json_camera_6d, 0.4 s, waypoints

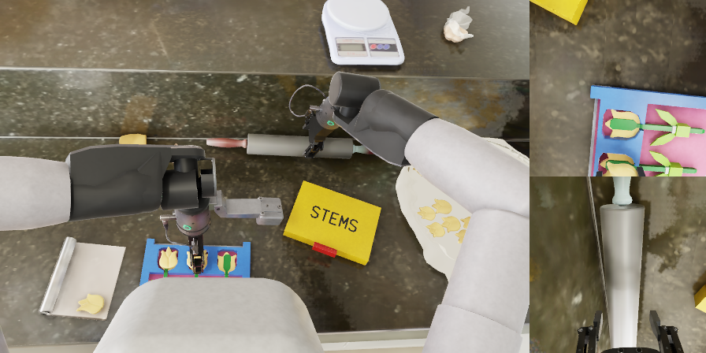R 99 -86 1002, -25 24 94, -5 96 -26, 57. L -133 157 858, -9 57 82, 14 82 -55, 42. Camera 846, 9 -56 -82
{"right": {"position": [0.099, -0.086, 1.002], "rotation": [0.967, 0.114, 0.228, -0.052, 0.964, -0.260], "gripper": 0.057}, "left": {"position": [-0.133, 0.157, 0.858], "rotation": [0.986, -0.067, 0.155, 0.143, 0.820, -0.554], "gripper": 0.042}}

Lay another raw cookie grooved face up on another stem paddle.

{"right": {"position": [0.099, -0.086, 1.002], "rotation": [0.967, 0.114, 0.229, -0.052, 0.964, -0.259], "gripper": 0.058}, "left": {"position": [-0.133, 0.159, 0.867], "rotation": [0.985, -0.064, 0.158, 0.142, 0.823, -0.550], "gripper": 0.040}}
